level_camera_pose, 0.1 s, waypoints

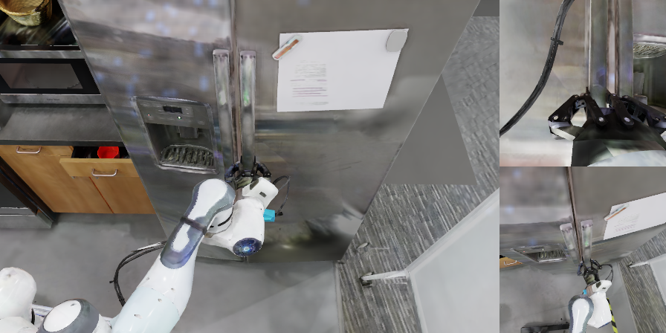R -7 1045 672, 0 33 94, -100 0 0, 36. Camera 1327, 0 85 53, 100 0 0
R498761418500533594400500500036

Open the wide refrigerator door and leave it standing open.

R501761407504535594400500504000
